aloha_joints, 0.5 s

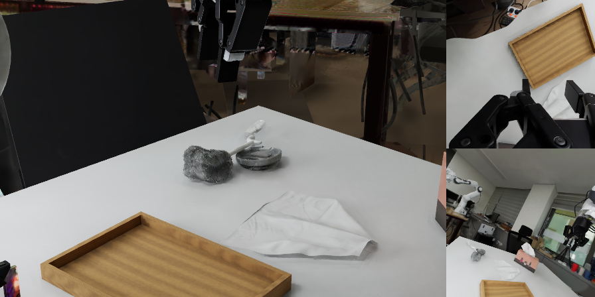R joints 3 -31 2 -156 16 124 13, 350 75 359, -3 17 -98, 29 94 16, 48. Camera -115 -493 578, 59 71 -40, 77 -64 0
[0.060, -0.545, 0.041, -2.723, 0.272, 2.162, 0.228, 0.54]

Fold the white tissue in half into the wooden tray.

[0.063, -0.284, 0.139, -2.684, 0.318, 2.414, 0.451, 0.46]
